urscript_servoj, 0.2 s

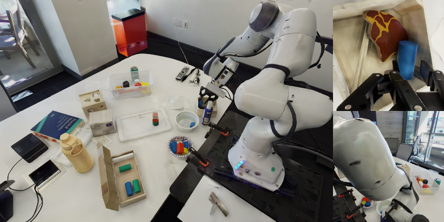R joints -73 53 21 -116 21 163 -7, 390 -374 55, 31 28 -91, 90 23 37, 38. Camera 34 516 904, 42 -55 -72, -80 -61 0
servoj([-1.2705, 0.9325, 0.3731, -2.0316, 0.3677, 2.8387, -0.1190])
rq_move(146)

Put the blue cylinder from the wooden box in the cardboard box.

servoj([-1.2596, 0.9319, 0.3617, -2.0278, 0.3711, 2.8375, -0.1105])
rq_move(145)
